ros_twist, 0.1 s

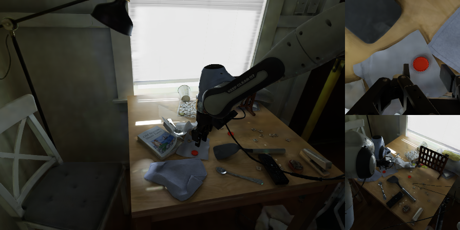R 664 9 82, 3 0 -100, -4 100 0, 49. Camera 282 607 646, 58 -62 -53, -72 -70 3

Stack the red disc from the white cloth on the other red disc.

twist: {linear: {x: 0.020, y: 0.002, z: -0.025}, angular: {x: 0.00, y: 0.01, z: -0.12}}
gripper: {position: 0.049}
